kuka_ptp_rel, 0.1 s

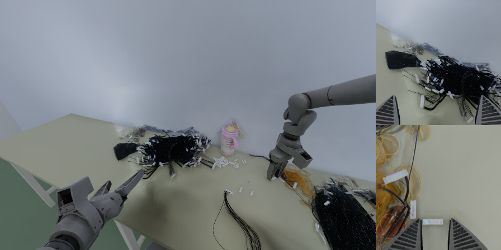R joints 40 -49 -141 -75 -78 60 -11, 352 -404 17, -1 0 -100, -34 94 0, 40. L joints 141 -18 -9 -168 -18 32 -12, 214 250 176, 93 -2 -36, 11 -94 33, 119. Base. Camera -118 25 589, 86 0 -50, 0 -100 0

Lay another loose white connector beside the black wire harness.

R: PTP_REL {A1 0.67, A2 0.53, A3 -1.60, A4 -0.13, A5 0.75, A6 -1.12, A7 -0.09}
R: GRIP(36.0)
